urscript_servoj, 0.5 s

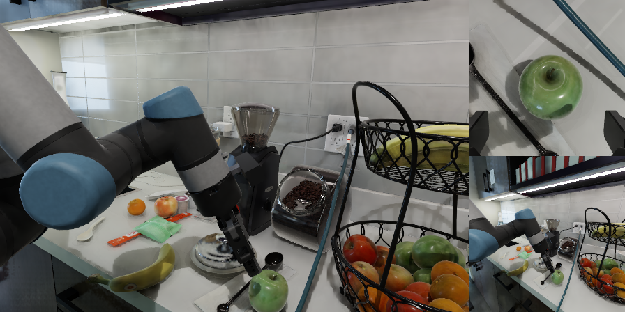R joints -238 -95 149 -170 -86 -8, 334 -256 108, 29 -34 -90, -76 -64 0, 85. Camera -84 -461 392, 85 48 -23, 50 -86 3
servoj([-4.1615, -1.6629, 2.5953, -2.9599, -1.5037, -0.1337])
rq_move(0)

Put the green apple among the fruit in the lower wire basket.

servoj([-4.1622, -1.5360, 2.5906, -3.0789, -1.5044, -0.1343])
